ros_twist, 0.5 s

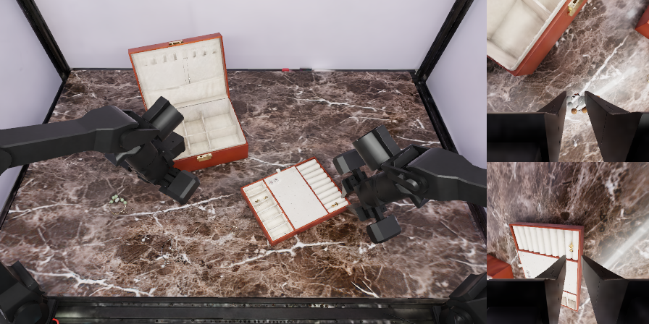R 236 -225 71, 29 23 -93, -84 -41 -37, 19. L 271 171 68, 14 -18 -97, -56 -83 8, 20. Camera -121 0 721, 58 1 -82, 2 -100 0

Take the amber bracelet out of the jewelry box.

right_twist: {linear: {x: 0.000, y: 0.000, z: 0.000}, angular: {x: 0.00, y: 0.00, z: 0.00}}
right_gripper: {position: 0.019}
left_twist: {linear: {x: -0.014, y: 0.006, z: -0.004}, angular: {x: 0.01, y: 0.00, z: 0.04}}
left_gripper: {position: 0.015}
